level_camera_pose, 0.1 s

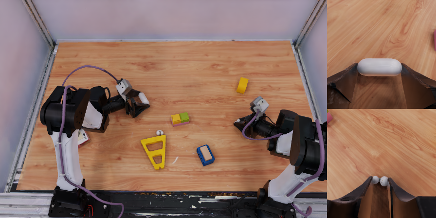R 266 919 475, -65 33 68, 73 3 69, 26. L -108 909 578, 88 11 47, 48 -7 -88, 68. Camera 943, -2 86 50, 100 3 0
R566730369435533568573503569026 L473727394588511547548493412068

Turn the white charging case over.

R566729368433531568572501570000 L472728396587508548549498413027
